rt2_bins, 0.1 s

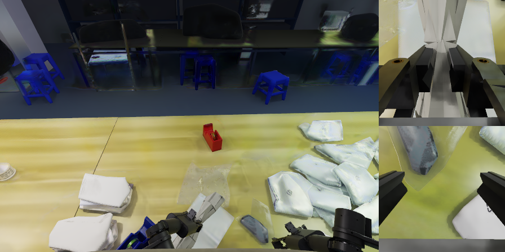R 379 -381 127, 38 1 -92, 35 -92 14, 75. L 453 -24 103, 40 -38 -83, -66 -75 3, 16. Base. Camera 118 1 962, 76 0 -66, -1 -100 -1

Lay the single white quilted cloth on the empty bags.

0 128 128 128 128 128 128 0 125 125 127 128 127 125 255 128 128 128
